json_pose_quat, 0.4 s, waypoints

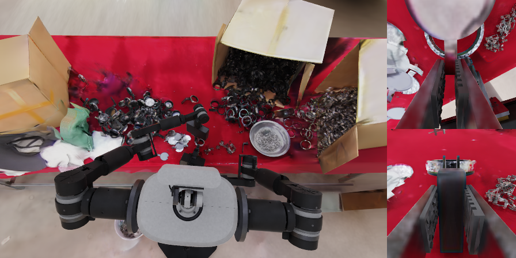R 418 -21 39, 87 -19 -45, -23 -97 -2, 19. L 478 -17 85, -21 -2 -98, -50 -85 12, 9. Camera -92 -10 1299, 47 1 -88, 7 -100 2
{"right": {"position": [0.418, -0.021, 0.039], "rotation": [0.050, 0.847, -0.104, 0.520], "gripper": 0.019}, "left": {"position": [0.478, -0.017, 0.085], "rotation": [0.037, 0.958, -0.267, -0.099], "gripper": 0.009}}

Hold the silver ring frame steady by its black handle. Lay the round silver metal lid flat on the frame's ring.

{"right": {"rotation": [0.048, 0.847, -0.101, 0.520], "gripper": 0.000}, "left": {"position": [0.466, -0.022, 0.087], "rotation": [0.027, 0.979, -0.167, -0.113], "gripper": 0.000}}
